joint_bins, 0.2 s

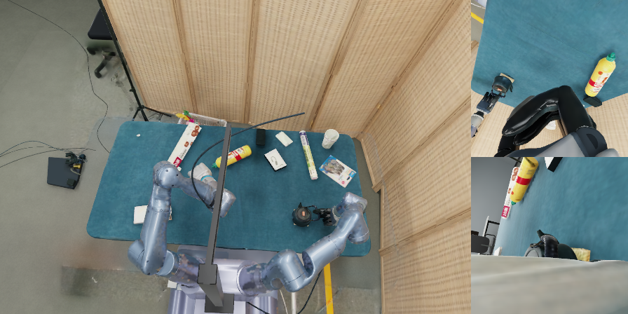R joints 37 -65 19 -49 134 47 -111, 358 -411 74, 43 82 -38, 18 -49 -86, 30, tips -21 99 107, -40 126 130, -35 80 77, -48 80 63, -63 76 56. L joints -119 -67 -26 -105 -83 96 27, 375 93 294, 22 -49 -85, 79 59 -14, 32, tips 13 97 108, 33 126 132, 34 76 83, 44 79 65, 61 78 58. Camera -150 -47 1398, 51 3 -86, 10 -100 2

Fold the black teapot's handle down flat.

126 127 132 138 130 136 118 93 128 128 128 128 128 128 128 128 128 128 128 128 128 128 128 128 128 128 128 128 128 128 95 128 128 128 128 128 128 128 128 128 128 128 128 128 128 128
